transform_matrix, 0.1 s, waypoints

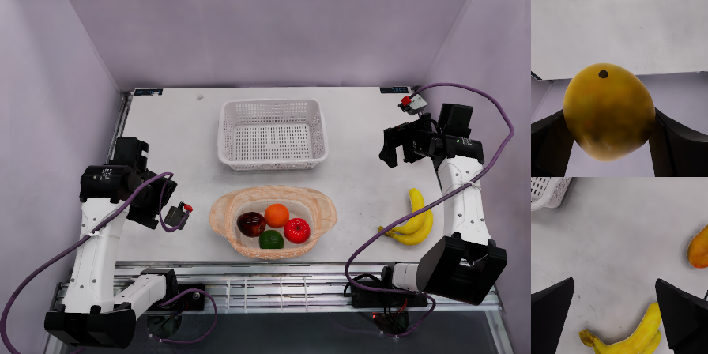R 340 -326 218, 69 32 -65, 42 -91 -1, 83. L 203 337 230, 29 4 -96, -87 41 -25, 68. Camera -172 19 959, 50 1 -86, -1 -100 -2
right matrix: 0.596 0.417 0.686 0.340 0.265 -0.909 0.322 -0.326 0.758 -0.010 -0.652 0.218; gripper: 0.083
left matrix: -0.386 -0.874 0.294 0.203 -0.909 0.414 0.037 0.337 -0.154 -0.253 -0.955 0.230; gripper: 0.068

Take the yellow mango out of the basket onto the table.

right matrix: 0.593 0.418 0.689 0.339 0.267 -0.909 0.321 -0.325 0.760 -0.006 -0.650 0.217; gripper: 0.084
left matrix: -0.390 -0.865 0.317 0.201 -0.906 0.421 0.034 0.341 -0.163 -0.274 -0.948 0.153; gripper: 0.027
